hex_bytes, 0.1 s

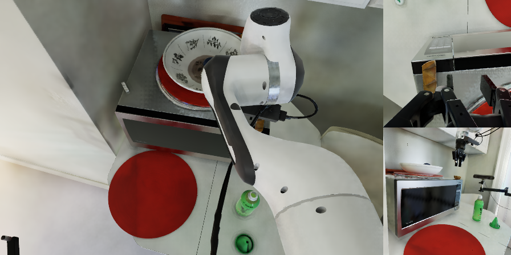R 156 627 417, 5 100 4, -96 3 29, 36. Camera 1039, 0 86 51, 100 0 0

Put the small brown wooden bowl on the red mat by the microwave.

79175A89D7FA7F78144E2
